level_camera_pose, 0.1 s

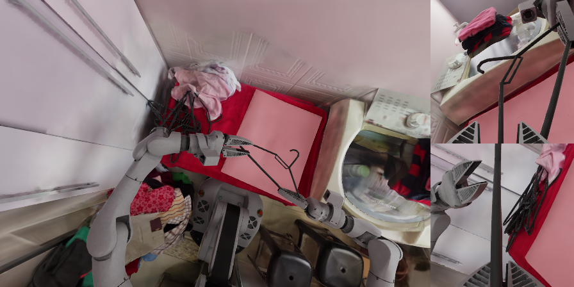R 276 714 -106, -89 12 45, 29 90 32, 10. L 123 643 73, 94 34 -2, -24 64 -73, 36. Camera 876, -1 99 14, 100 1 0
R569678224411512545529590532010 L531661268594534498476564427036

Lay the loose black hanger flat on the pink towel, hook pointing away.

R569678224411512545529590532000 L537663267593536497474562426037
